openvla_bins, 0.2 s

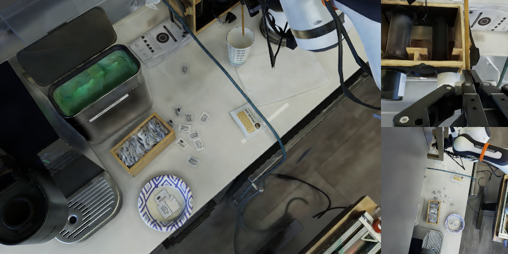R 143 -333 737, -54 -29 79, -71 66 -24, 5. Camera 837, -2 -36 -93

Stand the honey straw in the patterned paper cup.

128 131 136 128 128 128 0
